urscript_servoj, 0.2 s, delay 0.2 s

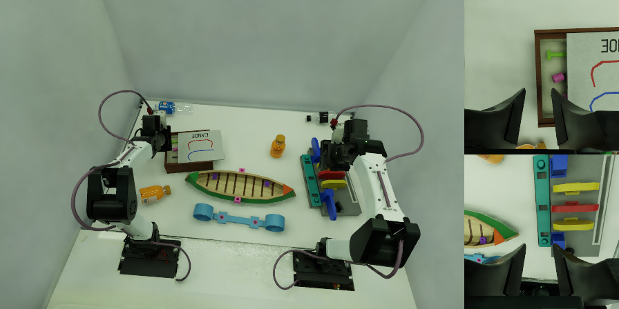R joints -3 76 72 -57 -6 -3, 294 -304 193, 48 8 -87, 4 -100 -6, 41. L joints 3 86 55 -13 -4 -4, 394 336 113, 70 11 -71, 16 -99 0, 39. Camera -195 21 944, 56 2 -83, 7 -100 2
servoj([-0.0540, 1.3265, 1.2574, -1.0019, -0.1023, -0.0511]) # right
rq_move(136) # right
servoj([0.0496, 1.5083, 0.9584, -0.2339, -0.0741, -0.0748]) # left
rq_move(142) # left

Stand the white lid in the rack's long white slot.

servoj([0.1771, 1.3868, 1.3989, -0.8066, -0.1261, 0.4797]) # right
rq_move(135) # right
rq_move(140) # left
